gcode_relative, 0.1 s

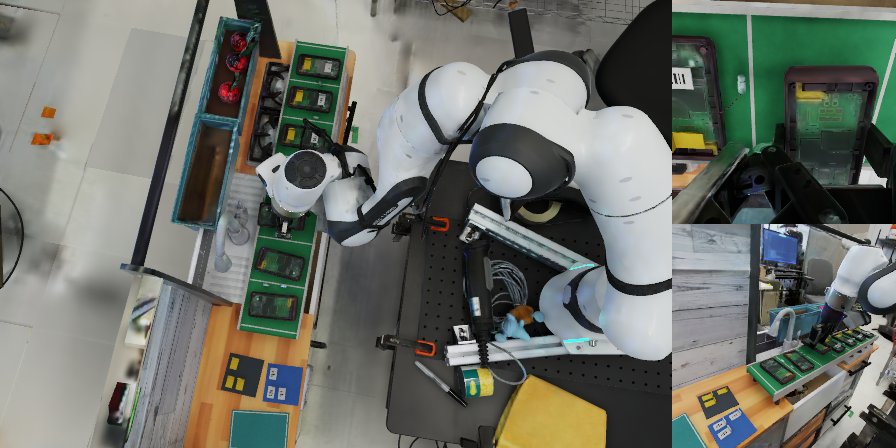R 635 -91 100, 20 1 -98, -8 100 0, 59. Camera 455 201 1291, 5 -24 -97, -98 -19 0

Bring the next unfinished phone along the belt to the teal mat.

G91 G1 X-1.3 Y22.1 Z2.9 A0.1 B0.1 C0.2 S18.2
